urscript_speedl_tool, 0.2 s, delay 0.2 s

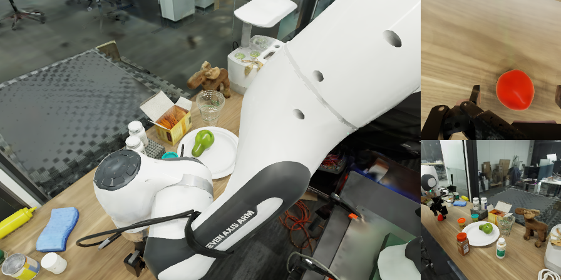R -130 621 195, 0 100 0, -42 0 -91, 82. Camera 644, 0 75 66, 100 0 0

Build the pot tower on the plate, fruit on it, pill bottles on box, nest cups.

speedl(in_tool([0.001, -0.002, 0.001, 0.00, 0.00, 0.00]), a=5)
rq_move(13)
